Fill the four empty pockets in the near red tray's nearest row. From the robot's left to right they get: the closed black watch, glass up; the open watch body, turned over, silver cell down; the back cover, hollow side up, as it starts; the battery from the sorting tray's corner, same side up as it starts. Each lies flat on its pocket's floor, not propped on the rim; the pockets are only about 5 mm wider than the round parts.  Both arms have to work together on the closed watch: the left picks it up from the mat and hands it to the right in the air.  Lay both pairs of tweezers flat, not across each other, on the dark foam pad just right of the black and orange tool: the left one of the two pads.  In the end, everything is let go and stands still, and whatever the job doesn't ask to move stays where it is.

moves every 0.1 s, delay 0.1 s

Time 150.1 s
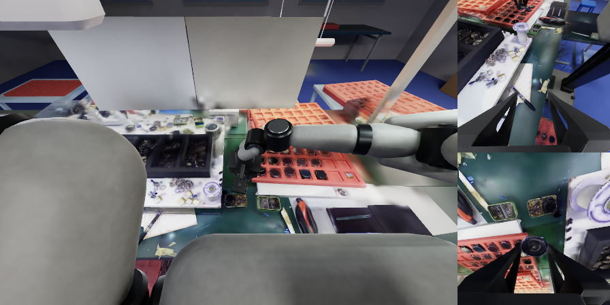C546 R521622336507599511405504530045e596544293 L428618290574561527535499406055e414516243

R551502501498524501500
R552503500497524501500
R551501501498524502500
R551500503499524502500
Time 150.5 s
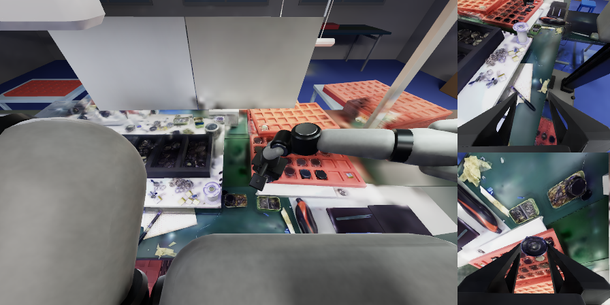C546 R542624336509600504420504559045e606540284 L428618290574561527535499406055e414516243

R551501502498524501500
R550502505498524502500
R550502507498525502500
R551503512499524502500
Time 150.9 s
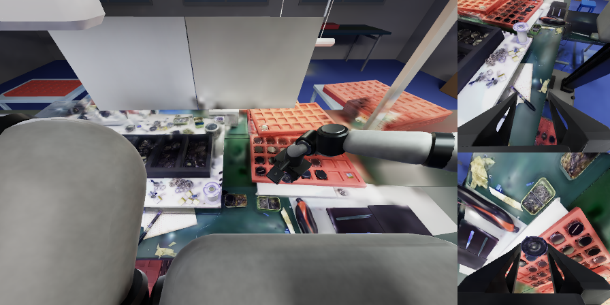C546 R560625337506600498442505581045e612536277 L428618290574561527535499406055e414516243

R552505515499524501500
R553506517499518501500
R555507519500513501500
R559507520500506501500
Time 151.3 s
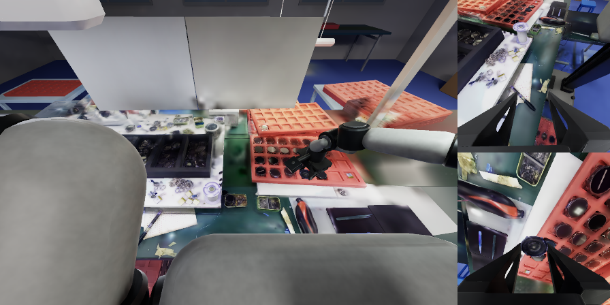C546 R582629344504600496465505593045e615536274 L428618290574561527535499406055e414516243

R559508519
R559508520
R559508521
R552510520
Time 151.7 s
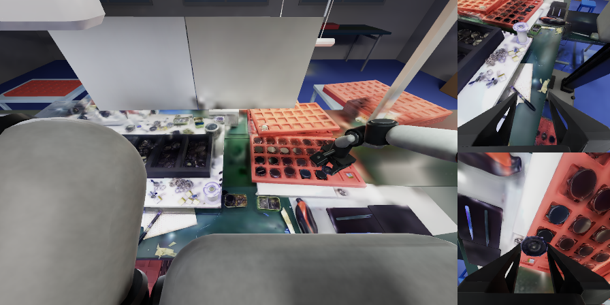C546 R609632352504600495467506594045e615539275 L428618290574561527535499406055e414516243

R546512518
R529517512
R514521507
R500518504
